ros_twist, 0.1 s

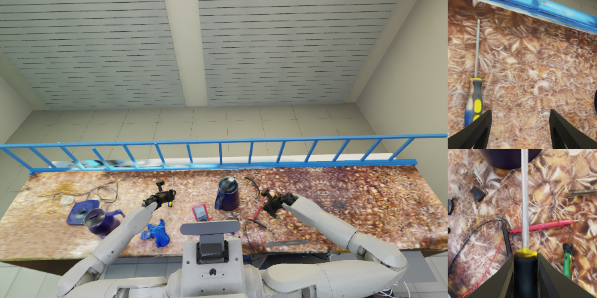R 441 -298 150, 22 45 -87, 71 -68 -17, 21. L 567 285 163, 66 -29 -69, -7 -94 33, 54. Camera -55 -36 1352, 63 -2 -78, -5 -100 -2

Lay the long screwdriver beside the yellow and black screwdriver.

right_twist: {linear: {x: 0.008, y: 0.009, z: 0.209}, angular: {x: 0.60, y: 0.10, z: -0.11}}
right_gripper: {position: 0.000}
left_twist: {linear: {x: -0.033, y: -0.169, z: 0.126}, angular: {x: -0.66, y: -0.26, z: -0.16}}
left_gripper: {position: 0.055}
